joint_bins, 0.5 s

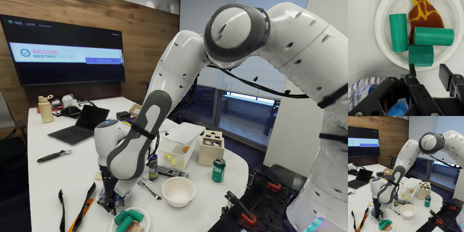R joints 24 53 11 -102 -16 152 22, 501 374 77, -3 1 -100, -39 92 2, 39. Camera 43 505 609, 71 -62 -34, -65 -76 3

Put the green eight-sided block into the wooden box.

130 128 126 128 129 127 128 113
